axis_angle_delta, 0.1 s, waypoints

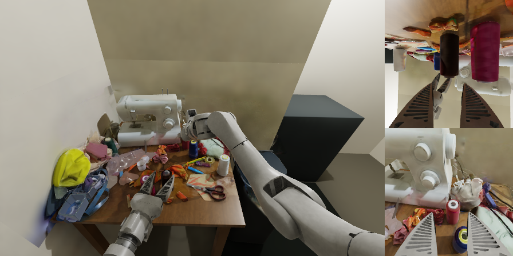R 719 48 145, 71 21 -67, 28 -96 0, 75. L 451 133 137, 97 -23 -12, 23 97 -1, 69. Base. Camera 50 23 661, 82 -1 -57, 0 -100 2

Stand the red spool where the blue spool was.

right position: 0.4 -0.6 0.1; rotation: -0.09 0.97 -0.21 0.3; gripper: 7.6
left position: -0.2 0.1 0.3; rotation: 0.62 0.17 0.77 0.3; gripper: 7.0
base: 0.0 0.0 0.0
